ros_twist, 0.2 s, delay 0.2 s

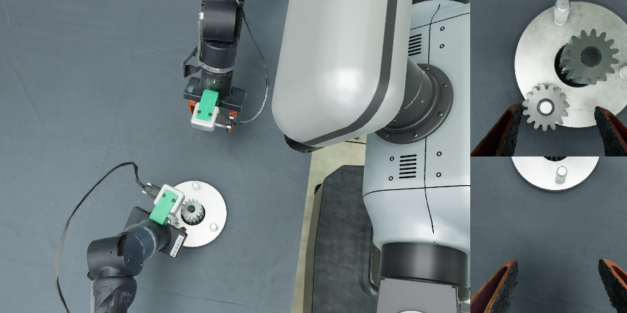R 292 -103 112, 5 42 -91, 99 -11 0, 60. L 349 103 55, -15 -40 -90, -94 33 1, 55. Camera 197 242 991, 5 -30 -95, -99 -15 0

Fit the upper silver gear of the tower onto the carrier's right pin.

right_twist: {linear: {x: 0.000, y: 0.000, z: 0.000}, angular: {x: 0.00, y: 0.00, z: 0.00}}
right_gripper: {position: 0.060}
left_twist: {linear: {x: -0.074, y: 0.111, z: 0.017}, angular: {x: 0.01, y: 0.00, z: -0.36}}
left_gripper: {position: 0.055}
